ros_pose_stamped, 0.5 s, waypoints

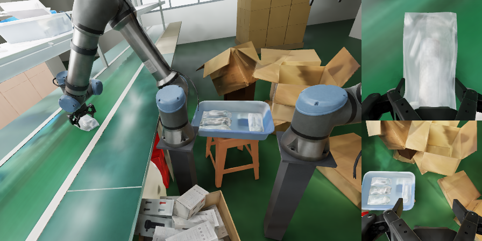R 371 -306 435, 50 2 -87, 1 -100 -1, 87. L 50 838 14, 10 24 -97, 93 -38 0, 82. Camera -568 -6 543, 75 30 -58, 27 -95 -14
right_pose: {position: {x: 0.3709, y: -0.3062, z: 0.4347}, orientation: {x: -0.966, y: -0.006, z: -0.257, w: 0.006}}
right_gripper: {position: 0.0873}
left_pose: {position: {x: 0.0502, y: 0.8381, z: 0.0143}, orientation: {x: -0.823, y: -0.553, z: -0.108, w: 0.074}}
left_gripper: {position: 0.0818}

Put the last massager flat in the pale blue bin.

right_pose: {position: {x: 0.3709, y: -0.3063, z: 0.4347}, orientation: {x: -0.966, y: -0.006, z: -0.257, w: 0.006}}
right_gripper: {position: 0.0874}
left_pose: {position: {x: 0.0502, y: 0.8382, z: 0.0173}, orientation: {x: -0.823, y: -0.553, z: -0.108, w: 0.074}}
left_gripper: {position: 0.0414}
